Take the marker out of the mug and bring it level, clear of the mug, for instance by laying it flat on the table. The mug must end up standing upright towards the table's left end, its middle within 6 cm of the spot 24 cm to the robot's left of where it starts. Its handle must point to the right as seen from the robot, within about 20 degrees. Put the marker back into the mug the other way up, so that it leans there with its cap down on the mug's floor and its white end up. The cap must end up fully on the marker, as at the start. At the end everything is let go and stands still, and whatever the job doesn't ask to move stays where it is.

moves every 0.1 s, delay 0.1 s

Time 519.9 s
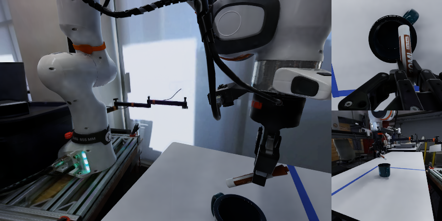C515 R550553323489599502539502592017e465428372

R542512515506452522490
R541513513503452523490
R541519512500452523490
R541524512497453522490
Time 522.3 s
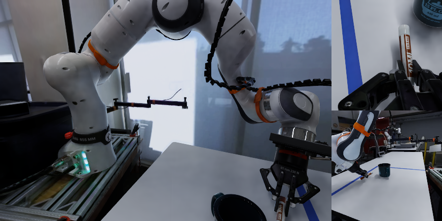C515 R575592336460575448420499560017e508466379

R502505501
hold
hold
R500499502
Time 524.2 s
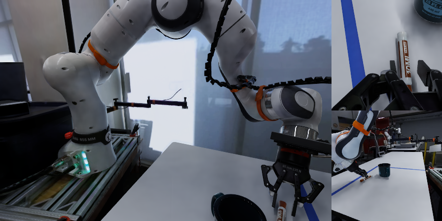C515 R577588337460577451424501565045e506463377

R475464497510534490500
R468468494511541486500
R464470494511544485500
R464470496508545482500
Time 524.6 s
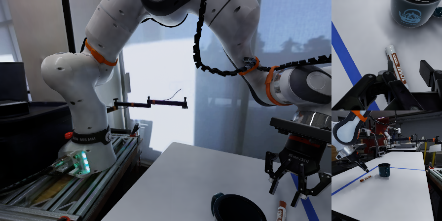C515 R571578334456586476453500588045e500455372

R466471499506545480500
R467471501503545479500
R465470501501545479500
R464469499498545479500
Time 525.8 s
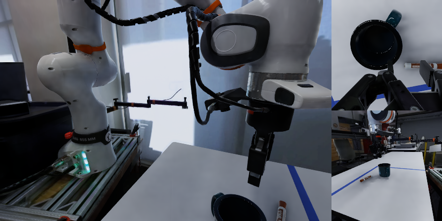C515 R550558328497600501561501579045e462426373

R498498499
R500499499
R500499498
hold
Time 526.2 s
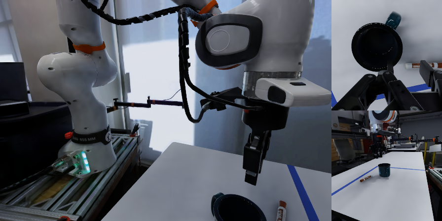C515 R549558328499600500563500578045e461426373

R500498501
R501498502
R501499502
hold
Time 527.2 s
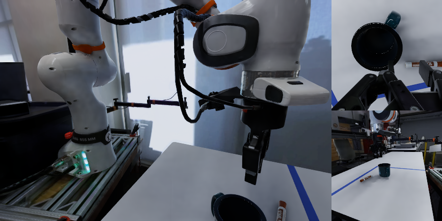C515 R549558329500600500563500578040e461426373

R495551504
R498554503
R500552501
R503541500
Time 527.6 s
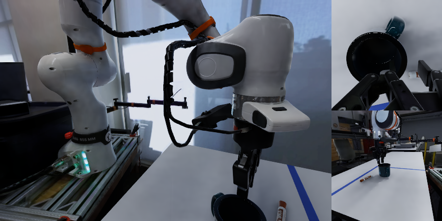C515 R546571330500600500564500577040e466428372

R505531499
R505521499
R506514499
R507509500
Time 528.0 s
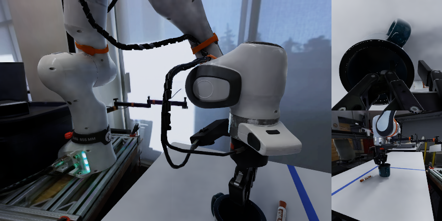C515 R546578330500600499565501576040e472431370

R507506500
R507505500
R507505500
R507505500501497501460
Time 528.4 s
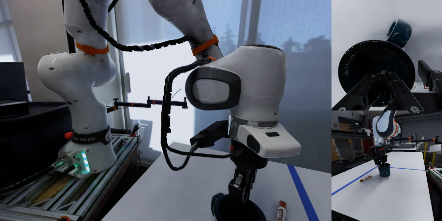C515 R546579330500600500564500577040e473432370

R506505499501498501460
R504505498501499501464
R502503498501499501474
R500501498501500501485
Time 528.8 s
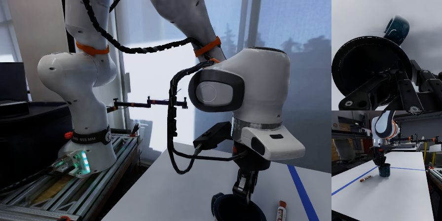C515 R548580330500600500563500578012e474432369

R498501500501500501488
R498490500500500501488
R498479500500500501488
R498471500
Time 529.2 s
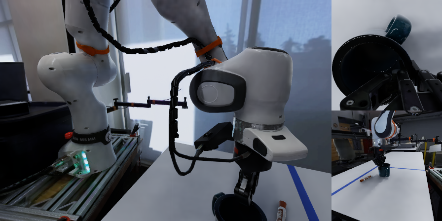C515 R548580330500600500563500578012e474432369

R498463500
R498464499
R497469499
R496476499
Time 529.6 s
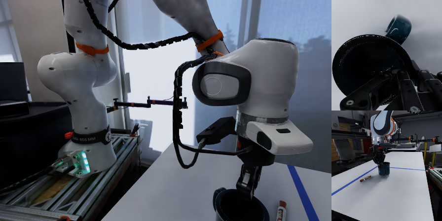C515 R549575330499600501563500578012e472431370

R495481499
R494484499
R495485499
R495488499
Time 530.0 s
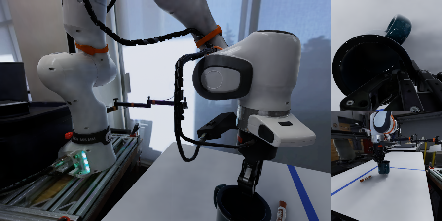C515 R549572330499600501562500579012e470430371

R496493501
R497498502
R499501502
R500503501
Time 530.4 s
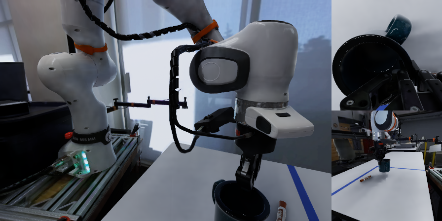C515 R547570330499600500563500578012e467428371

R502502500
R503502500
R504502500
R503502499
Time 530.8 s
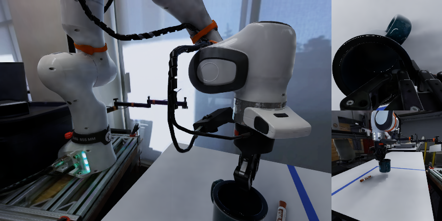C515 R547570330499600500563501578012e467428371

R503502499
R503502498
R503502498
R503501503500493499490
R504501507500486499490
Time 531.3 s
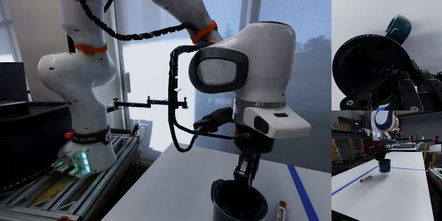C515 R547570330499600500562501578012e467428372

R506501516500472499490
R506501523500462499490
R506501529500455499490
R505501532501452499490
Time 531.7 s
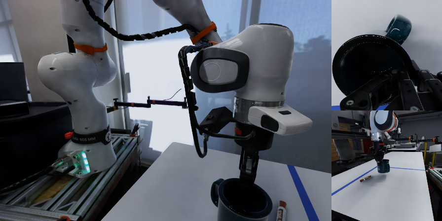C515 R549571336498600500536501593012e467428372

R504500533501450499490
R503498532500449499490
R502497532500449498490
R502496532500449498490
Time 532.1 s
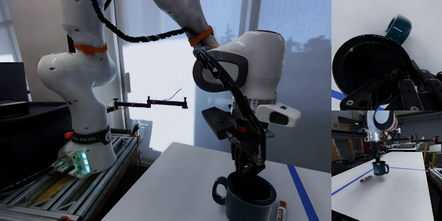C515 R551572346497600500487500599012e468428374

R502495532501449498490
R502494531500449498490
R502494531500448498490
R502494531500448498490
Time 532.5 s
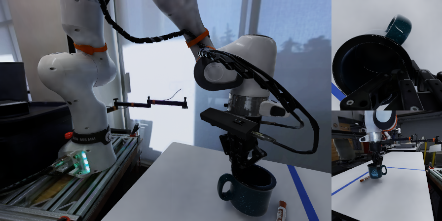C515 R552572355497600499440499580012e468428375

R502494531501449498490
R503493532501449498490
R503493531501449497490
R503493531501449497490
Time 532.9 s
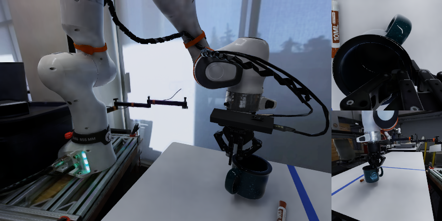C515 R553572365498600500409498541012e468428377

R502495529500452498490
R502496527500455498490
R501505520500466498490
R501514514501476498490
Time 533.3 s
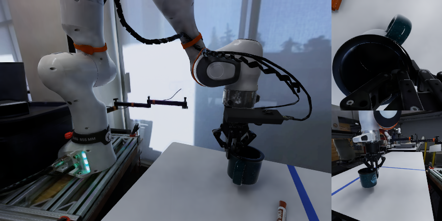C515 R553572373498600499400498498012e469428378

R501520507501486497490
R502524504501492497490
R502520502501495498490
R503515501501496498490
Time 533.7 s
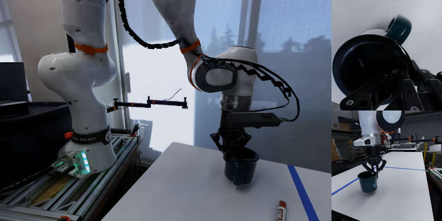C515 R552577375498600499401498489012e471429378

R504508500501497498490
R505503500501498497490
R505502500501498498490
R504502500501498498490
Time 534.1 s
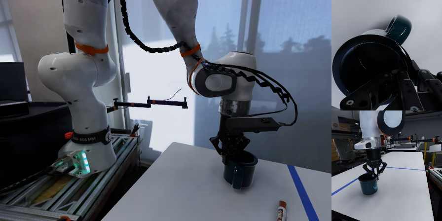C515 R552579375498600499401498488012e473431377

R504501500501498498490
R504501500501498498490
R503501500
R502501500
hold
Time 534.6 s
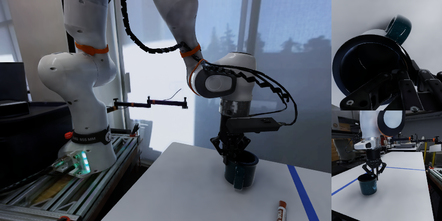C515 R553580375500600499401500486012e474431377

hold
hold
hold
hold
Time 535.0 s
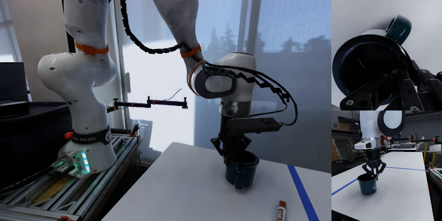C515 R553580374500600499401500485012e474431377

R499500502
R499500502
R499500502500500500526
R499499502500500500526
R499486502500500500526
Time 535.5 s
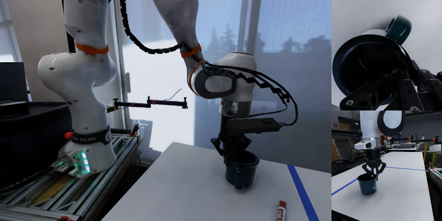C515 R554580375501600499401500486023e473430377

R498473501500500501516
R498460496500502501524
R496452491500504502517
R501463477501511503514
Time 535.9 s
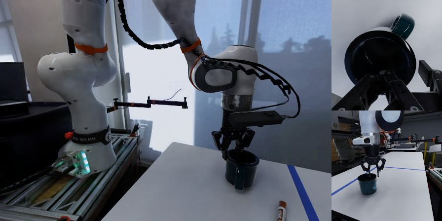C515 R556572375503600500401503488052e469429378

R507479466502518503500
R515498452503526504500
R521511442504532504500
R526519437505536504500
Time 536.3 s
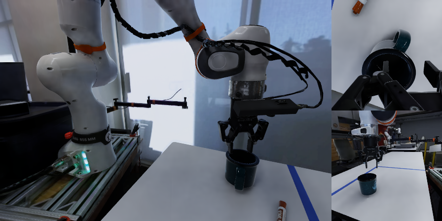C515 R560564362505600502400505508057e467428376

R530524436506538504500
R531525438506537504500
R531524441506536503500
R526521453505530503500
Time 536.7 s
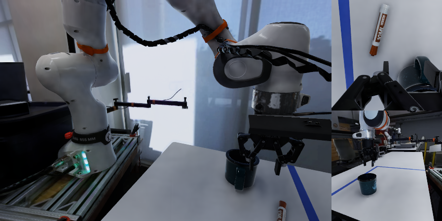C515 R569569343508600505410505544057e474433369

R521518465504524504500
R512514481503515504500
R506510493502509505500
R501508499501505505500
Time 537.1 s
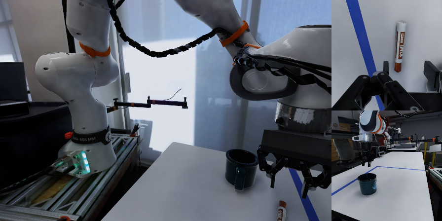C515 R574572334509599506419504559057e479437364

R499506501501503505500
R498506501501503505500
R497506501501502505500
R498506501500502504500
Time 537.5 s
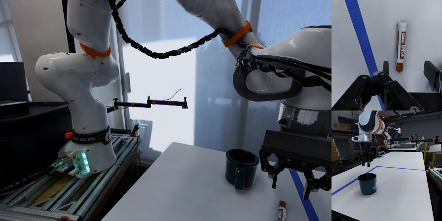C515 R574572334508599507421501561056e480438364

R499505500
R499503499
R499501498
R499500498
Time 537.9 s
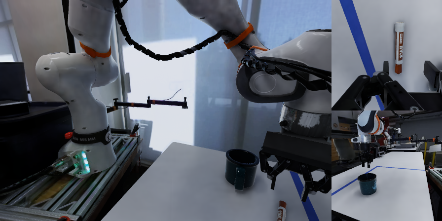C515 R574573334505600507421500562056e482439364

R499499498
hold
hold
hold
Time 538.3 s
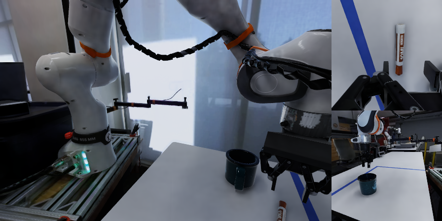C515 R574573334505600507421500562056e482439364

hold
R496509497502499498479
R493518493504499497479
R490535489506499495483
R488548485508499493493
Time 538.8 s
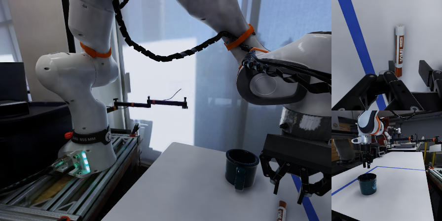C515 R573576332505600509421498562035e483441362

R493552489506499493500
R498550495504499493500
R505539502503499494500
R509528506502499495500
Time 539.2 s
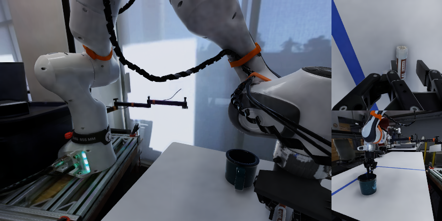C515 R569591329507599513421497562035e486446356

R511517504501499495500
R511510501501499495500
R510505500501499495500
R508503499501499495500
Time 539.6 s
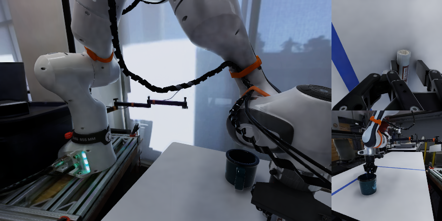C515 R570596330507599514421497561035e489449354

R507502499501500495465
R506502499501500495465
R506502500501500496468
R505503500501499496479
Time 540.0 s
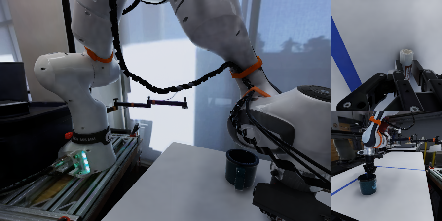C515 R571596330508599514421498561017e489450354

R504503500500499497483
R502503500500500498483
R500489501500500499483
R498475501
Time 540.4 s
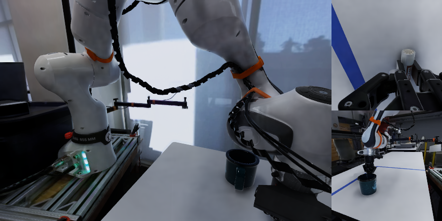C515 R572595330511598514421500561017e488449354

R497452505499500501490
R495430510498499502490
R489421529493499507490
R483419546488498512490
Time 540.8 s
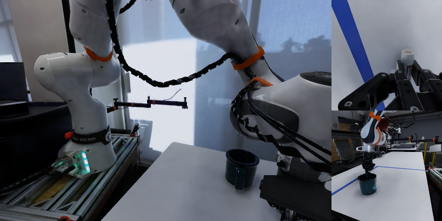C515 R575584331512598513420502560017e485444358

R479429564482498516490
R476438573478499519490
R474446574475499519490
R474450570473500519490
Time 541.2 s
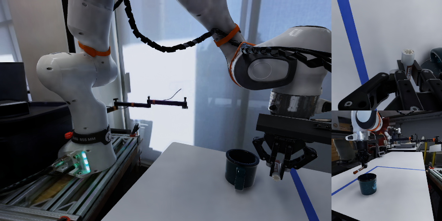C515 R573566353497600496416499554017e479435372

R476453562472500517490
R480453556472500516490
R487459540476501512490
R492465527480502509490
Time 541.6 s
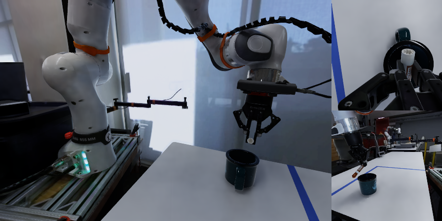C515 R567556376481595474414497550017e477432383

R496475508486503505490
R498483494490504503490
R500488488492504501490
R499490487493504501490
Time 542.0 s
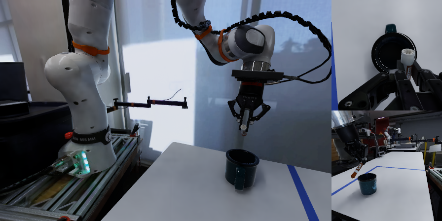C515 R567553381478592467413497550017e477432387

R499489487493504501490
R499489488493504501490
R500490491494503500490
R500493495496502500490
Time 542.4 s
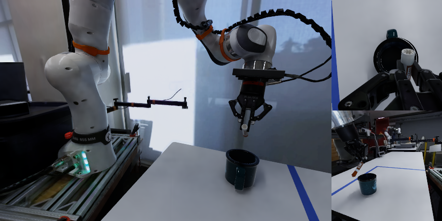C515 R567551379476590464415499552017e477432387

R499497499
hold
hold
hold
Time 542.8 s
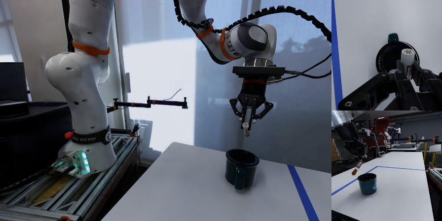C515 R567550378476589462415500553017e477432387

hold
hold
R496500493495500503490
R492499487490500506490
R487498479483500511490
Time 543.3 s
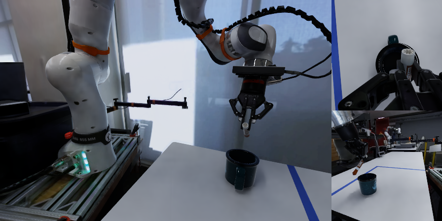C515 R565550376474587458415500553017e479433388

R485498475478500514490
R489508478479500513490
R493518483482500512490
R500535493489500508490
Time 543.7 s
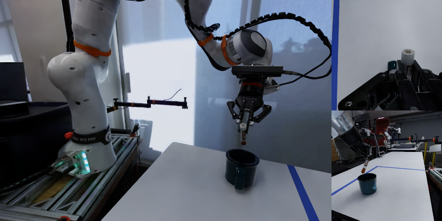C515 R560550369464572441415500553017e484437390

R504546499494501504490
R507550504
R508550506
R510542506
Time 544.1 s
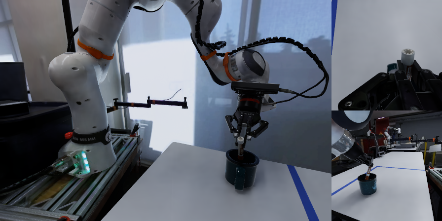C515 R559563369460566437416500554017e492444392

R510534506
R510523504
R509516504503499498490
R508510503503499498490
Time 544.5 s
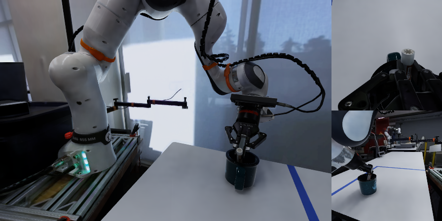C515 R560571370459565436416500554017e497449393

R506507503503499498490
R505506503503499498490
R505506502502499498490
R504506502502499498490
R504506502502499498490
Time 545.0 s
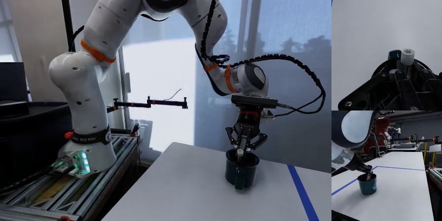C515 R561572370460566436416500554017e497450393

R503505502
R501503501
hold
hold
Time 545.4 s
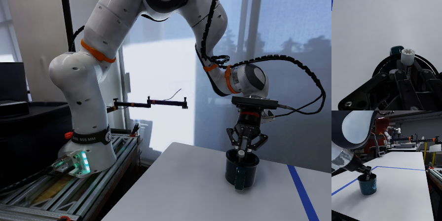C515 R562573370461567437415500553017e498450393

hold
hold
R498500500501500501514
R498500500501500501510
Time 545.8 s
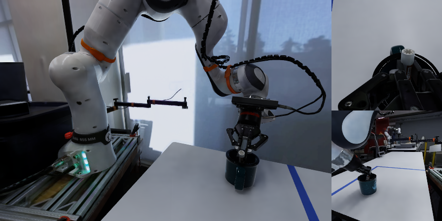C515 R562573370461567437415500553017e498450393

R498499500501500501510
hold
R501489504
R504479508
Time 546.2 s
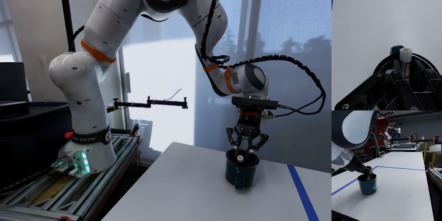C515 R562573370461567437415500553027e497450393

R507463513503500499500
R509449518506500498500
R507445519515501492540
R504447518523501488540
